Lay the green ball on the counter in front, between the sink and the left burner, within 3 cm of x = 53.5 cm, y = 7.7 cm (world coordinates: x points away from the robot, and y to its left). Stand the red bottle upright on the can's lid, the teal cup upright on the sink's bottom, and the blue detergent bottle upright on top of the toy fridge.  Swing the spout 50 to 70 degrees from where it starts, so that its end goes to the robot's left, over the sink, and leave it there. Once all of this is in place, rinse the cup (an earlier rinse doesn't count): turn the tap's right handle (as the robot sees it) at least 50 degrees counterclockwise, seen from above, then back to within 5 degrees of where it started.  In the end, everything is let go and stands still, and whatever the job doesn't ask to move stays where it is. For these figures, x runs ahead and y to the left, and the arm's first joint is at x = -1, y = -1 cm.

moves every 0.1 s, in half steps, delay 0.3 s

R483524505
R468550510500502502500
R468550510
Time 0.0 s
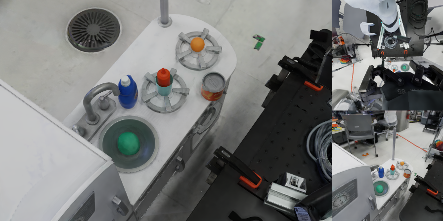C567 R560615315523597507438520425087e652544260

R459562513499504504500
R453568514499506504500
R445576515499506506500
R455562510497506504500
R454566510497508504500
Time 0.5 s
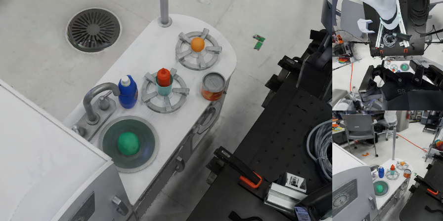C567 R555623318521597508438520424087e648541263

R449568513497508504500
R444576516497508506500
R453564512497508504500
R453568514497508504500
R449570515497508506500
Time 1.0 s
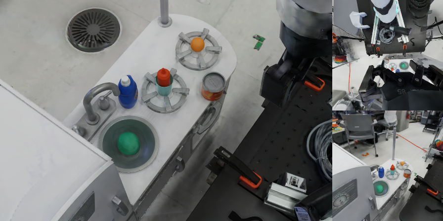C567 R547636320519598507436518425087e639537268

R444576516499508506500
R455564514499508504500
R453566514497508504500
R450570518499506504500
R443574522499506504500
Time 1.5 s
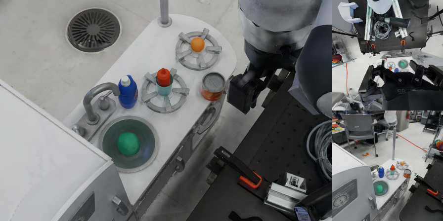C567 R539647323517598505434515427087e629534274

R451562522
R449564523502506502500
R442566526502506502500
R436574527502506502500
R447560523
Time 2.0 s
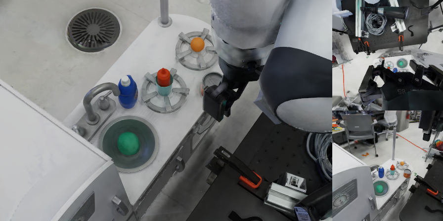C567 R532661325514599503431512428087e616533283

R443566524500504502500
R441568526499504504500
R434576527501506504500
R445564523499506504500
R443568524499506504500
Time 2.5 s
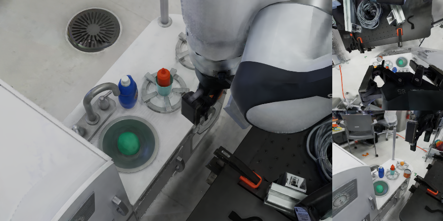C567 R524673327512599503430511429087e604534293

R441570526499506504500
R436578531501506504500
R446566527
R444570527
R441574526499504504500
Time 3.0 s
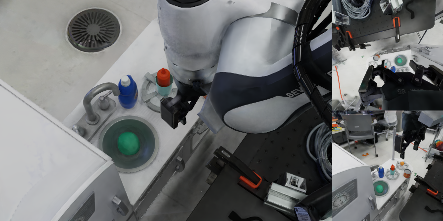C567 R515685330510599502428509431087e592539304

R434578527501506504500
R443566522501504504500
R441570522501504504500
R439574524501504504500
R434580527503506505500
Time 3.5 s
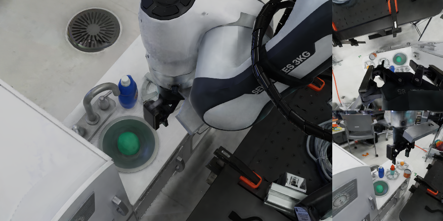C567 R507697333508600501426506433087e581547313

R443568524504504503500
R441572524503504505500
R439574526503504505500
R434580529503504505500
R445568525503504505500
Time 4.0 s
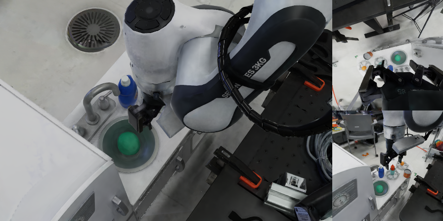C567 R500710336506600500425504434087e571557319

R443574524503504505500
R443578524503504505500
R438586528503504505500
R447572525503504505500
R449578523503504505500
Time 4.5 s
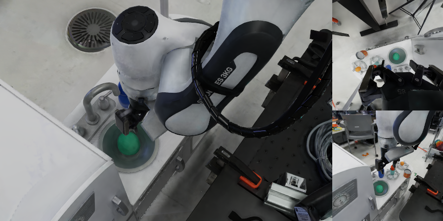C567 R492721338504600499424502436087e564567323

R449582523505504505500
R447590525506504503500
R455576523506502503500
R456582521
R458586521
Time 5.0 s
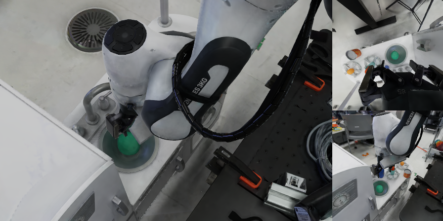C567 R485735341501600498422500437087e556581326

R457594523
R462578522
R464580520
R468576519
R470572519
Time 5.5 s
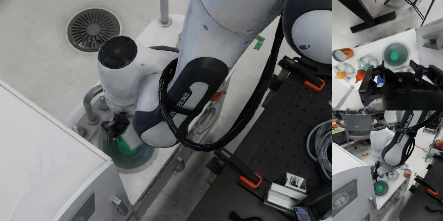C567 R481748342501600498422500438087e552594327

R473564517
R474556518
R477538516
R479532515
R481526515
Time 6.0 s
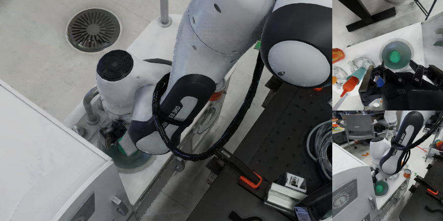C567 R478761343501600498421500439087e549607327

R483524513
R485524514
R486524512
R488524512
R488522512
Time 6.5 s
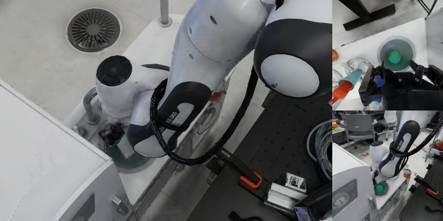C567 R477766344500600498421499439087e549613327

R490516512
R490510510
R492504511
R492502509
R494502509
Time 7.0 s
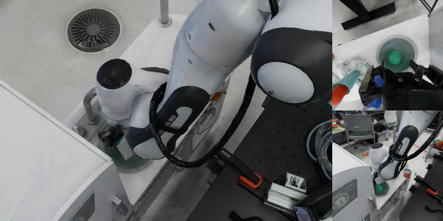C567 R476769344500600499421499439087e549616327

R494502509
R495502507
R497502504
hold
hold
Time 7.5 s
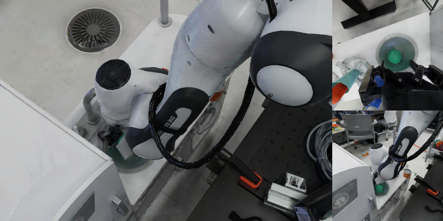C567 R475769345500600500422500438087e548616326

hold
hold
hold
hold
hold
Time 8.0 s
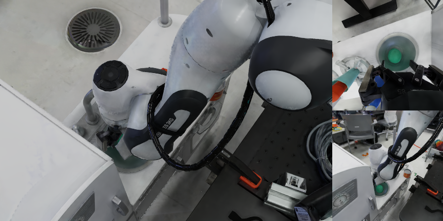C567 R475769345500600501422501437087e548617326

R500520498498502500491
R500542498498500500491
R500560498500500500493
R496570497
R494564497
R490554500
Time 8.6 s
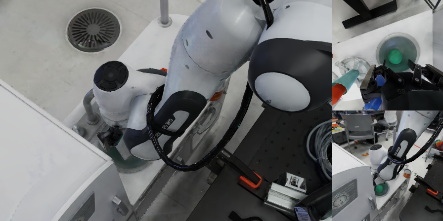C567 R476773345501600500422501438078e548620325

R489542504
R489536506
R491524506
R491514505
R491506503
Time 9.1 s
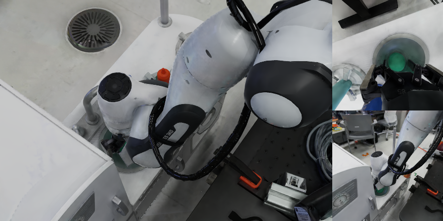C567 R476782344501600500422501438078e549629324

R493502503
R496500501500500502460
R498502502500500500460
R500502500500500500460
R500502500500500500460
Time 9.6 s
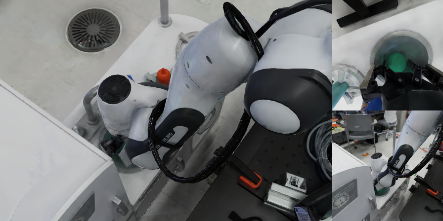C567 R475784345500600500422500438075e549633324

R500502498500500500460
R500502498500500500460
R500502498500500500460
R500500500500500500460
R500500500
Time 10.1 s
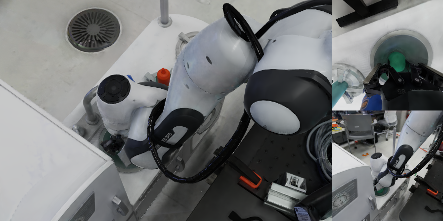C567 R475784345500600500422501438052e549633323

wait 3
R507476497
R513452496
R515418495
R517388495
R534370502
R555366508
R586390517
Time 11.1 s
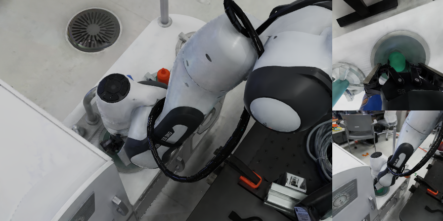C567 R474779345500600500422500437052e549627324

R610416522
R614440520
R607462515
R592474506
R575480501
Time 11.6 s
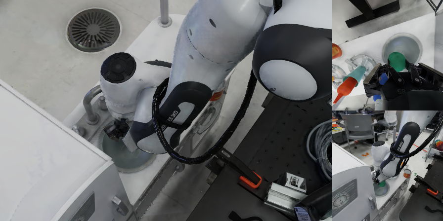C567 R481766349501600501422502437052e549611327

R561482499
R549482499
R537478496
R531478497
R529476497
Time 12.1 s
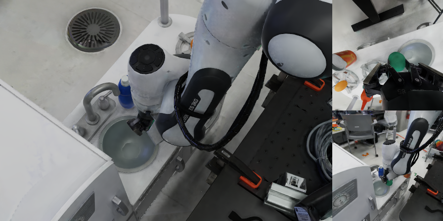C567 R495766353502600501421502439052e552606331

R529478497
R529480497
R531480497
R525478496
R521478496
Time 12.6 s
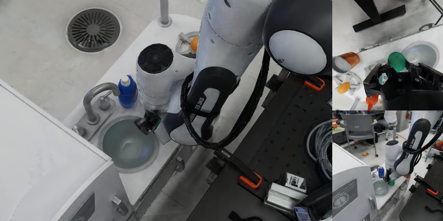C567 R499767354502600501421502439052e552606332

R515476495
R512474492
R512474492
R512474492
R514478492
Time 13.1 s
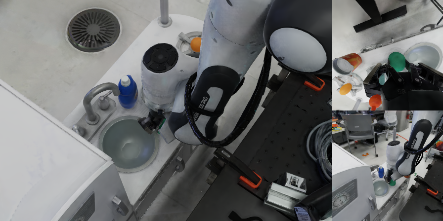C567 R500768354502600501421502439052e553605333

R514484488
R510492488
R504498487
R499504492
R496506497
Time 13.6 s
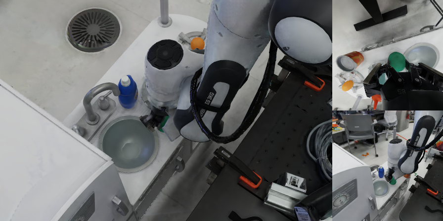C567 R502764354500600501423501437052e554602333

R496506501
R497506504
R497506504
R497506504
R497506504
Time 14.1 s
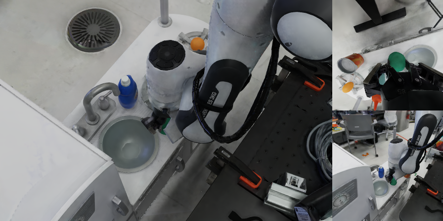C567 R502764353500600500422500437052e554602334

R497506504
R497506504
R497506504
R497514504
R497522504
R499528504
R500532502
R497524504
R497516504
R497508506
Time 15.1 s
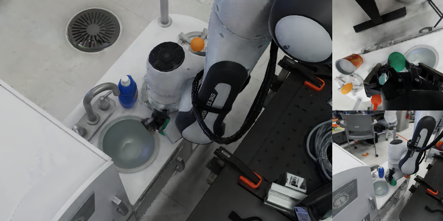C567 R502766353501600500422500438052e554603334

R497504506
R497502504502500500528
R497502504500500500528
R500504502500500500528
R500504502500500500521
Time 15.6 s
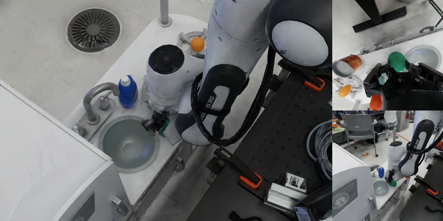C567 R502768353501600500422500438052e554606334

R502502500500500500512
hold
hold
hold
hold
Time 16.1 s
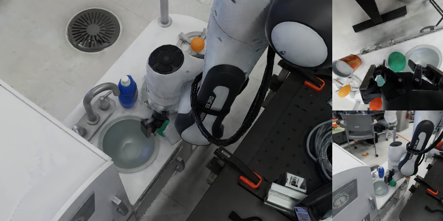C567 R502768353501600500422500438080e554605334

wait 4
R500472500
R500446500
R502404500
R507366497
R510346514498506498486
R515340529497514495486
R522368549495522495489
R524398561493526495500
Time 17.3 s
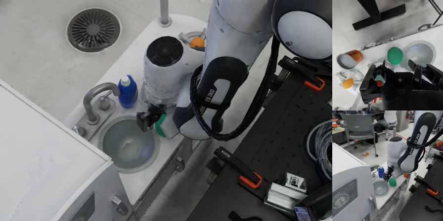C567 R498757356498600502422499438078e556598334

R523428563493528495500
R518456558493526495500
R511476551493522495500
R503486541494520497500
R498492534494516497500
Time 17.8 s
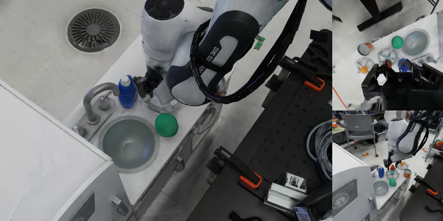C567 R499740369498600503414500449066e561585336

R495496526494514497500
R495500515494510497500
R496506511494510497500
R497510508494510497500
R498512510494510497500
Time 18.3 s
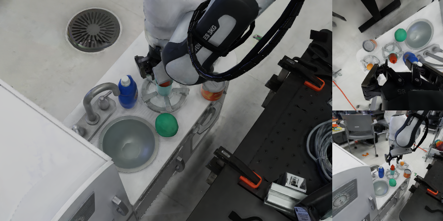C567 R500738378499600503410500457066e564584338

R498512512494510497500
R500510514494508497500
R500508512494508497500
R499506506494506497500
R500504502494506497500
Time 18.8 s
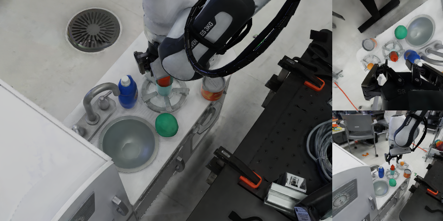C567 R500739381499600502408500460066e564586340

R499502496494504497500
R499502494494504497500
R499500494494504497500
R499500494494504497500
R499500496
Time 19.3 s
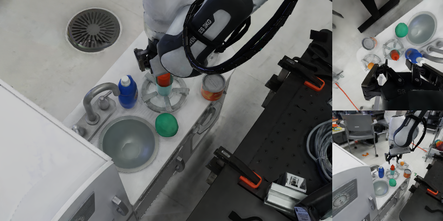C567 R500740383499600502408500462066e564588340

hold
hold
hold
hold
hold
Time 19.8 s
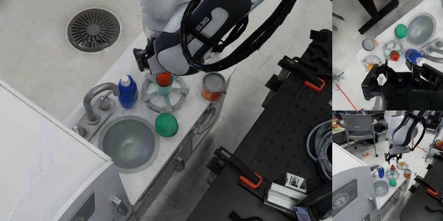C567 R500740382501600500407500463066e564588341

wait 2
R498526500
R498552500
R498564500
R498568502
R493560507
R490550510
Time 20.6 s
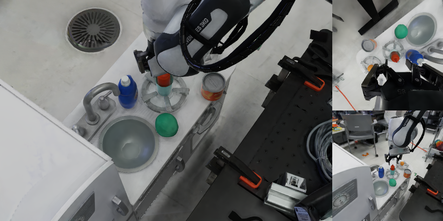C567 R500744381501600499407501464066e564591342

R490532512506498503500
R490518510506498503500
R492508511506498503500
R492502511506498503500
R494500509506498503460
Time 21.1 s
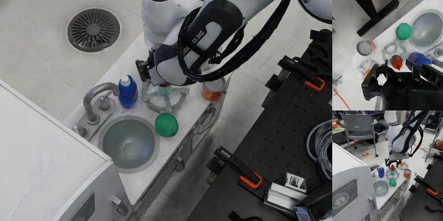C567 R500752381502600497407501464066e562598343

R495502507506498503460
R499502506506498503460
R501502504504498501460
R502502500502498500460
R502500498500498498465
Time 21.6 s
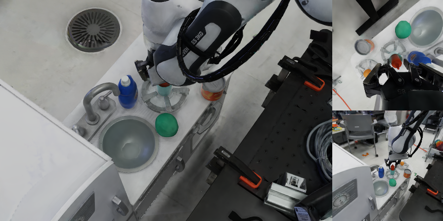C567 R499753382500600499407500464048e562599343

R502500498500498500465
R504500499500500500465
hold
R504500499
R504500499
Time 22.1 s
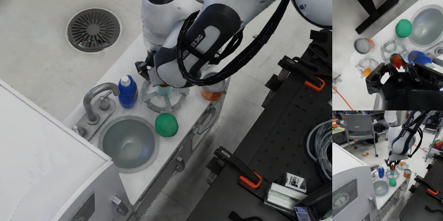C567 R499753382500600500407500464035e561599342

R505500497
R507486495
R512472492
R518446489
R523420486
R519382487
R514354490
R512356490
R517368487
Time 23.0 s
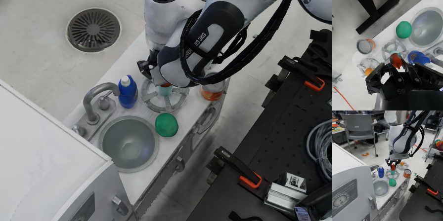C567 R501748382499600501407500463035e563594341

R536408482495504495490
R552444483494510497490
R578472485494518497490
R595484493494526497490
R586486497496526499490
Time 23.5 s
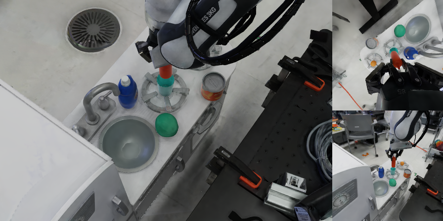C567 R502729382499600502406500465035e567579338

R586488499498528500490
R586490499500530502490
R582492496500530502490
R570502494500522502490
R556508494498514502490
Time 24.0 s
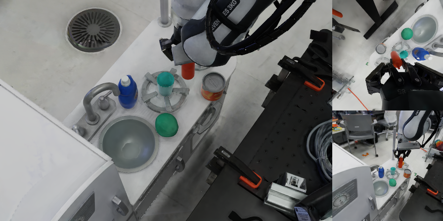C567 R518731383501600500402501479035e571575339

R542510493498508502490
R529512495
R521512496
R511510498
R507510497
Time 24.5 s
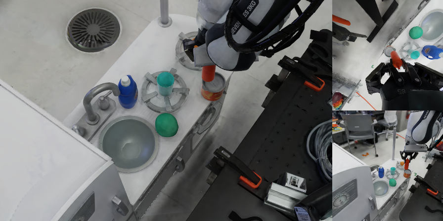C567 R530735383501600500401501488035e573574341

R504510499
R506512499
R506514501
R508514501
R504512501
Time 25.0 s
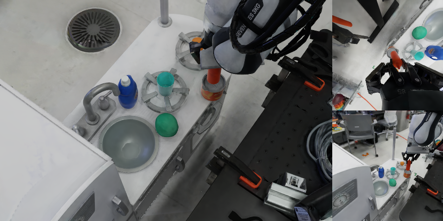C567 R533737383501600500401501489035e574575342

R500506502
R496502501
R494498501
R494498501
R494498501
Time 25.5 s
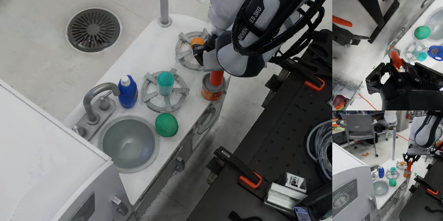C567 R534739382501600500401501490035e573577343

R494498501
R494498501
R494498501
R496498501
R496498501
hold
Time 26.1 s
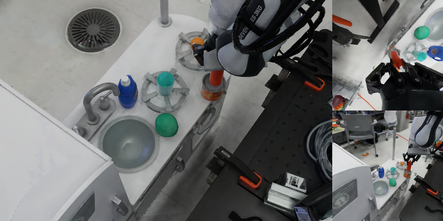C567 R534739382500600500401500489035e574577343

hold
hold
hold
hold
hold
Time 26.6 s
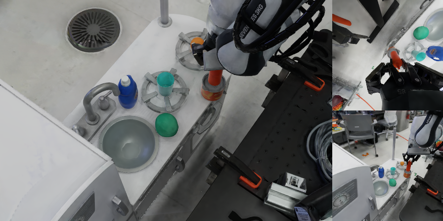C567 R533739383500600500401500488035e574577344

R500512502
R499522506
R499530506
R499536506
R501540506
R501538506
R499530508
R499520508
R499514508
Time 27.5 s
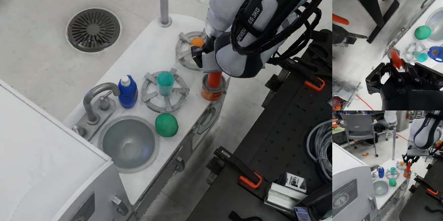C567 R533743383500600499401500488035e574580345

R499508508
R501508506
R501508506
R501508504502500500529
R501506504502500500529
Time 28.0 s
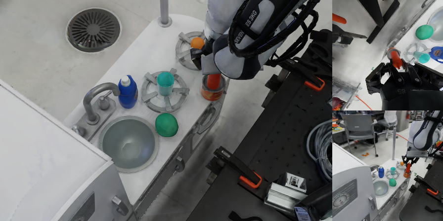C567 R533745383500600499401500488035e573582346

R502504502502500500529
R500500502502500500522
R500498500500500498512
hold
hold
